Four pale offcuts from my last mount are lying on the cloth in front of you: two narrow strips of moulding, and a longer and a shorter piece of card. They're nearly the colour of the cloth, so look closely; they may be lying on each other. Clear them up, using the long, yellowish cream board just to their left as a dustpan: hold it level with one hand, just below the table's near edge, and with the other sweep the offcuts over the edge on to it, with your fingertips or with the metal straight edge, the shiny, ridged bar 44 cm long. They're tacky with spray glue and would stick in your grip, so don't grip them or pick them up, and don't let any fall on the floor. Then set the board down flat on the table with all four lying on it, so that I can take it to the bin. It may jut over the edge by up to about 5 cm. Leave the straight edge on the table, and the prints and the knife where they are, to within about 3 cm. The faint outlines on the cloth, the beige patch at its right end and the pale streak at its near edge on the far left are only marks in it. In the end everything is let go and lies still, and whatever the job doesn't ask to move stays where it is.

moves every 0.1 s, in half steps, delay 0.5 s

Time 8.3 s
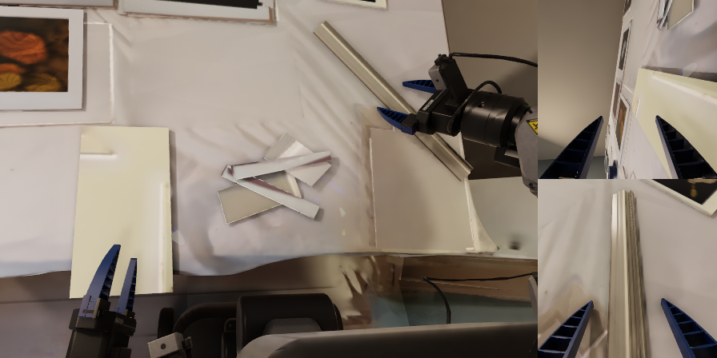C573 R599674339450571550571500570083e643625239 L474653255511521597517596477066e478586150

L505554505514492500500
L501552504516492498500
L502538518512494500500e480564530
L500526530510496499500e470546526
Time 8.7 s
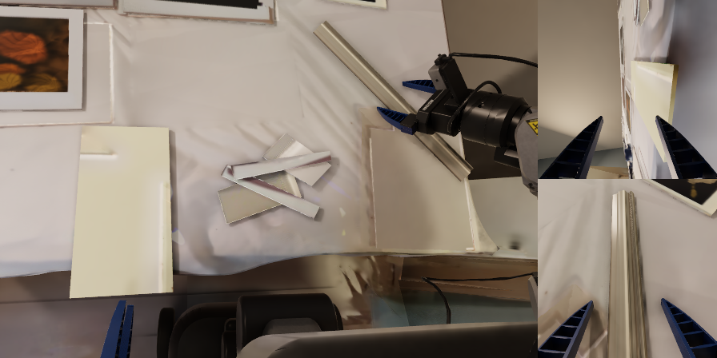C573 R599674339450571550571500570083e643625239 L475659239505517598501599483066e484588149

L505514541508500499500
L502512549508498501500
L500508544506498499500
L498506534504498499500e469520520
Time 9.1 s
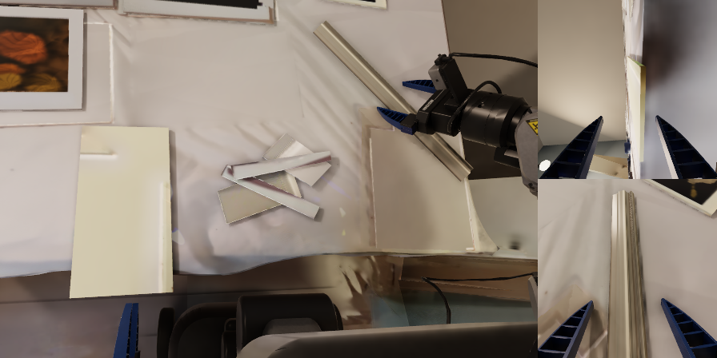C573 R599674339450571550571500570083e643625239 L475669239499507600500600493066e485602153

L498504518e468508514
L505502507
hold
hold
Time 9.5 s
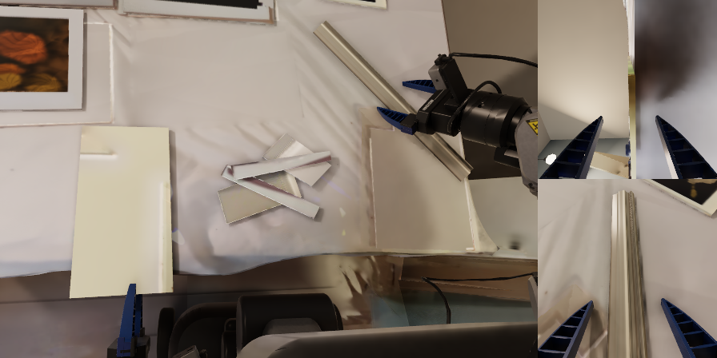C573 R599674339450571550571500570083e643625239 L476673247498501600500600499066e482610157

hold
R500500498500500500460 L502500498500500500460
R500500498500500500460 L506500499500500500460
R502500500500500500460 L504500501500500500460
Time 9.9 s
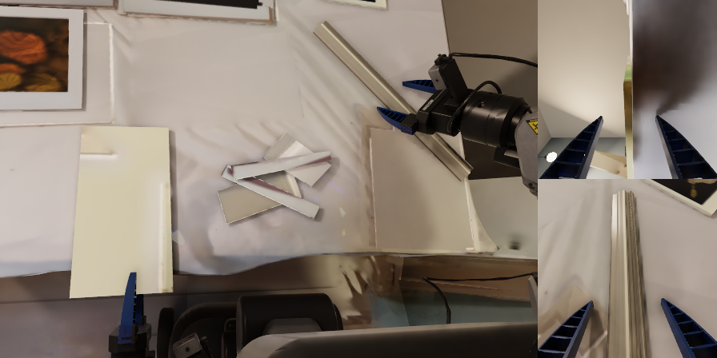C573 R599674339450571550571500570083e643625239 L475673250497500600501600500066e479612160

R502500500500500500460 L502500500500500500467e492500503
R502500500500500500460 L502500500500500500480e492500503
R502500500500500500460 L502500500500500500495
R500500500500500500460 L502500500500500500495
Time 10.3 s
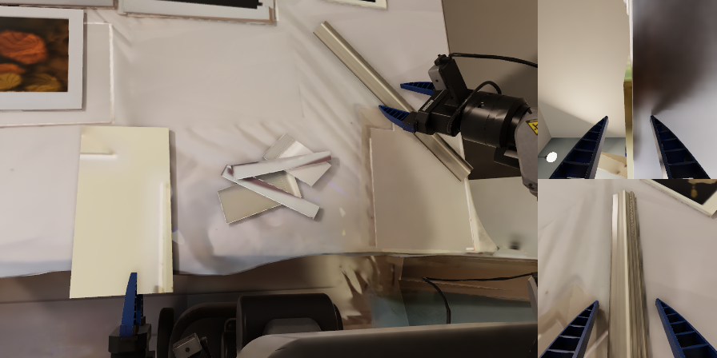C573 R599674338450571550571500570060e643625238 L476673250497500600501600500043e478612160

L500500500500500500495
R498492500 L500492498500504500495
R494484499500498500490 L502482498
R488476498500494500490 L504476497500510500495
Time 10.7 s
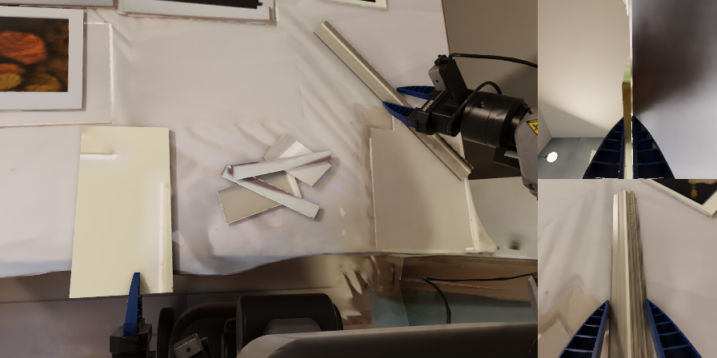C573 R599674338450571550571500570043e643625238 L476673250497500600500600500007e478612160

R482466502502492500490 L507474495500514500495e456474500
R467468506504488502490 L513482490500524502495e440478510
R457476505504486502490 L522488487502530500495
R441482502502478502490 L531492482502542500495
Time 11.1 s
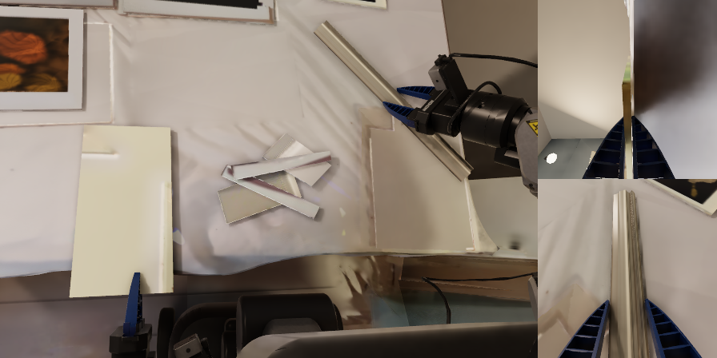C573 R599673338450571550571500570043e643625239 L476672250498500600501600500007e476611160

R425482502502472502490 L539494479500552500495
R413482503502470502490 L544496473500558500495e407488561
R407482502502468502490 L548496472502562500495e408492573
R407484502502466502490 L548496470502562500495
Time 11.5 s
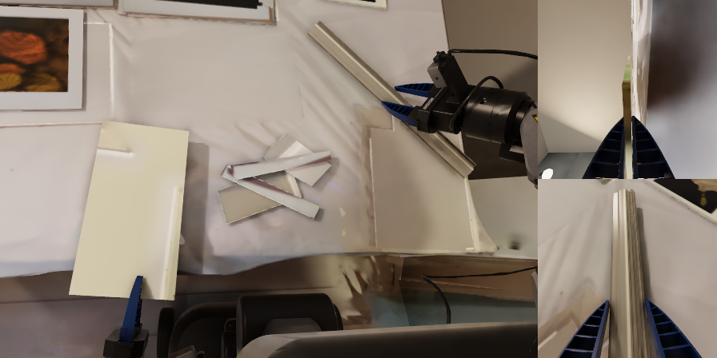C573 R596670337448572546567500575043e644624241 L478668249511500599500600500007e468606161

R409486502504468502490e472478557 L546496470502560500495
R407488498502468502490e471476555 L544498469500560500495
R408492494502468500490 L545500467502560500495e446500588
R399494489502466502490 L545502465502562500495e446502608
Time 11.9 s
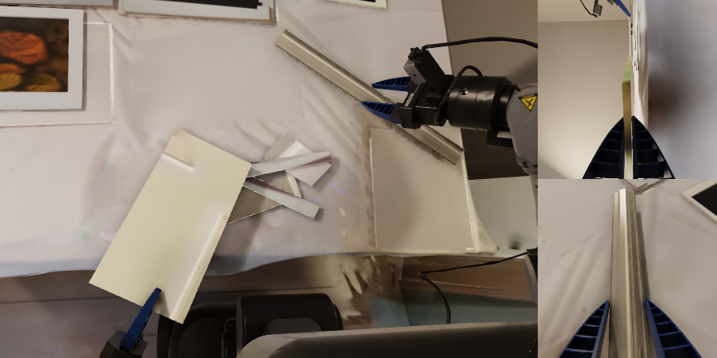C573 R582669336440572535551501586043e640622249 L487667244547500588501600500007e453604169

R391496482502464502490 L548504460500566500495
R398498481502468502490 L545504462502564500495
R406498480502470502490 L541506465502558498495
R430500483500478502490e461476533 L529508478502542500495
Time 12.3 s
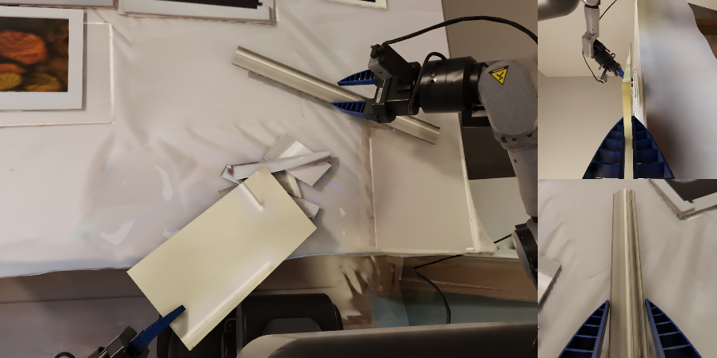C573 R565669335433572520530500595043e633619260 L497667237580500560501600499007e441604184

R449500487500484502490e474478527 L518508484502528500495
R478504497502492500490 L507514493500514500495
R488504500 L502518498
R490502501 L502522502
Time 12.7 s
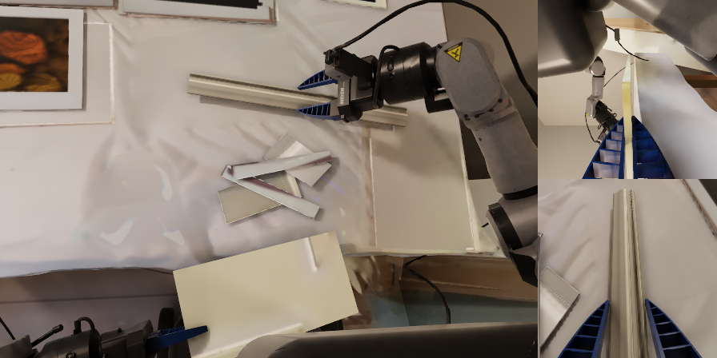C573 R546670331430572505507500600043e622617268 L507668228598500520501600499007e433605205

R490504499 L502526502e517526526
R492504499 L502522502e516522530
R492504499 L500518500
R494502497e507492505 L499508508500498500495
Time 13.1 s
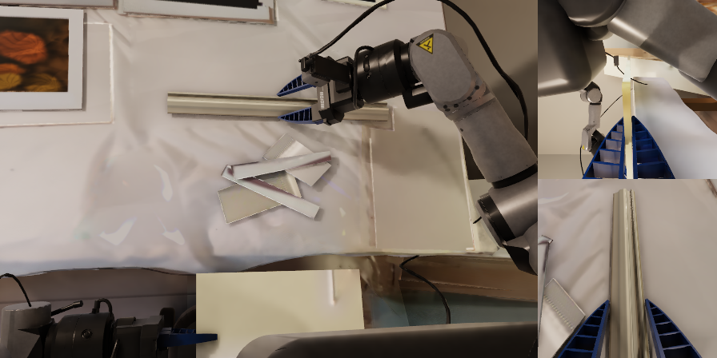C573 R539672329430572498497501600043e617614272 L510671226600500502500600500007e433608217

R496502498e509492505 L500502514500494500495
R502502498 L500498516500492498495e503502521
L500498516502492498495e503502523
L501498508
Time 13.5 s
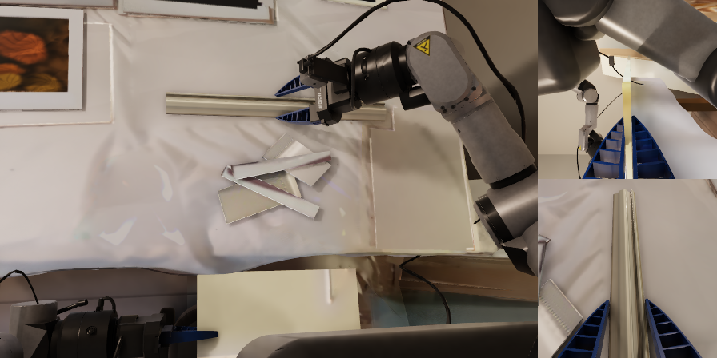C573 R538673329430571498497500600044e616614272 L510676226600500502500600499007e436612221

L499498506
L499498504
L499498504
L499498504
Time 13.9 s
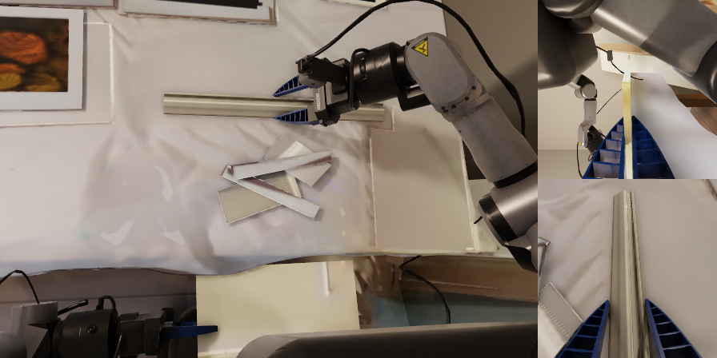C573 R537673329429570498497500600044e617613273 L510677228600500506500600500007e437613223

L499498504
L499498504
hold
hold
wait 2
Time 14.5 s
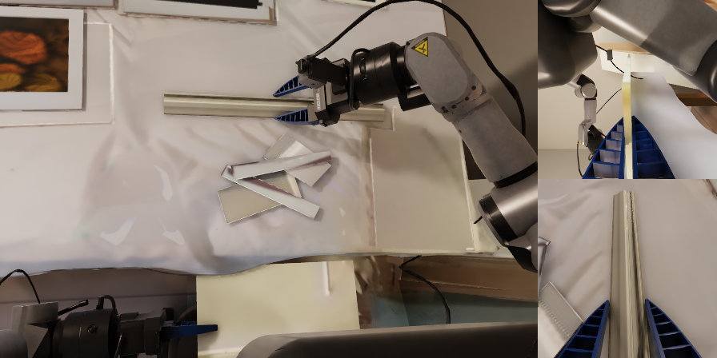C573 R537673329429571498497500600043e617613273 L510677228600500507500600500007e437613224

R501500492
R502496486
R502498472
R499498462
R498498451
R499498447
R499498445
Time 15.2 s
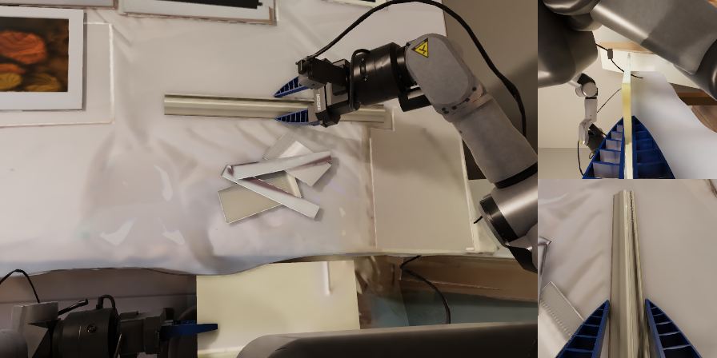C573 R538673328430571498497500600044e618614272 L510677229600499507501600500007e437613224

R497498443
R497498443
R497498443
R497498443
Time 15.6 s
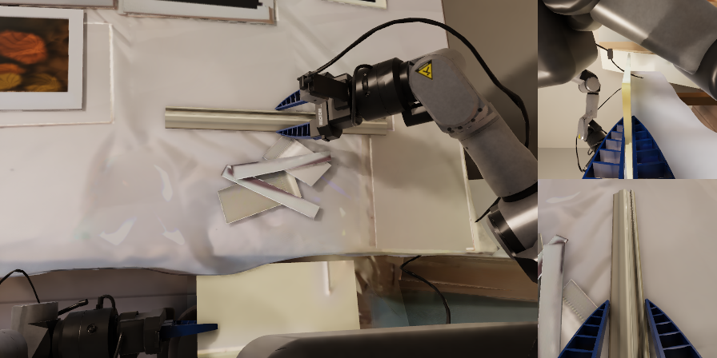C573 R538673320430571498498500600044e624617267 L510677229600499507501600500007e437613224

R497498443
R499498443
R499498443
R499498443
